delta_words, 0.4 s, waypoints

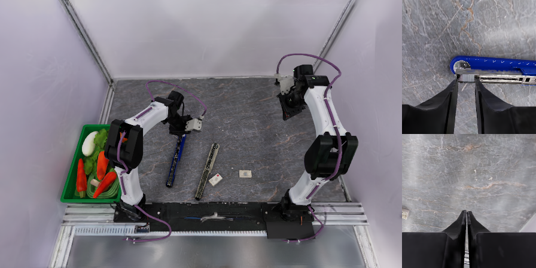R 329 784 523, -12 94 31, 94 0 35, 0. L -120 905 520, 38 93 3, -16 9 -98, 20. Camera 963, -3 87 49, 100 3 0

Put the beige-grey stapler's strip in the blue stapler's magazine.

R right 0 tipaway 0 L right 2 up 4 away 12 tipnear 4 cw 1 open 20
